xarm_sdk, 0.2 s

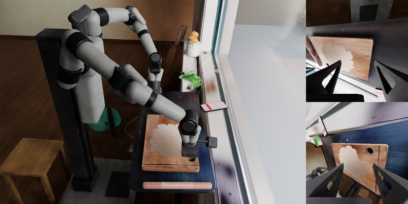R 501 -213 121, 12 57 -81, -2 -82 -58, 79. L 307 99 111, 3 -35 -94, -3 94 -35, 89. Camera 418 -1044 914, -9 82 -56, 99 10 0
right.set_servo_cartesian([500.6, -213.5, 121.5, -144.5, -4.8, -4.8])
right.set_gripper_position(751)
left.set_servo_cartesian([307.4, 99.0, 111.1, -159.5, 0.9, -178.0])
left.set_gripper_position(839)

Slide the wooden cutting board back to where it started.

right.set_servo_cartesian([500.6, -213.6, 121.5, -144.4, -4.8, -4.9])
right.set_gripper_position(757)
left.set_servo_cartesian([304.9, 104.3, 107.0, -161.1, -0.4, -177.7])
left.set_gripper_position(836)
